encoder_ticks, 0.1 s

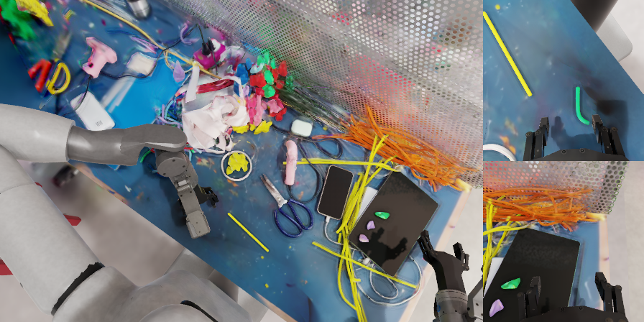R joints -5 16 24 -116 -9 55 47, 471 -332 118, 81 21 -55, 25 -97 -1, 72. L joints -105 79 133 -133 -13 12 -60, 187 188 45, -20 -33 -92, -85 53 0, 58. Camera 201 62 846, 19 14 -97, 60 -80 0
1986,2228,2319,724,1949,2670,2588,72,853,2952,3557,536,1897,2186,1364,58

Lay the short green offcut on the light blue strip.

1986,2228,2319,724,1949,2670,2588,72,881,2964,3585,530,1930,2166,1392,58
